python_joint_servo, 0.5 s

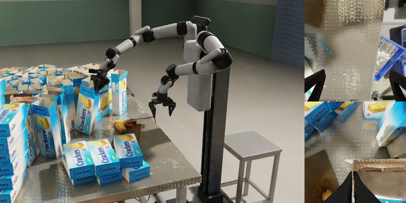R joints -78 27 -79 -61 74 28 -23, 608 -88 280, 44 47 -77, 71 -70 -2, 2. L joints -54 72 -75 -141 -7 57 -58, 303 181 194, -1 0 -100, -100 1 1, 89. Camera 919 1697 871, -32 -88 -34, -94 35 0
right.servo_j([-1.369, 0.463, -1.372, -1.060, 1.283, 0.495, -0.398])
right.gripper.move(0.002)
left.servo_j([-0.940, 1.265, -1.308, -2.455, -0.123, 1.003, -1.009])
left.gripper.move(0.089)

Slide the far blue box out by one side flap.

right.servo_j([-1.379, 0.500, -1.389, -0.970, 0.996, 0.231, -0.859])
right.gripper.move(0.001)
